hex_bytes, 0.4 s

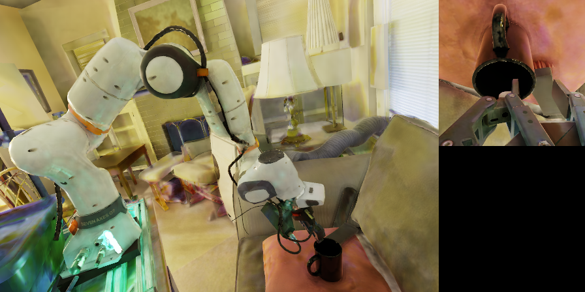R 180 580 566, 29 95 7, -26 1 96, 42. Camera 801, -8 33 94, 97 24 0

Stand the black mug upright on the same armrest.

8298048BD8248147F2869
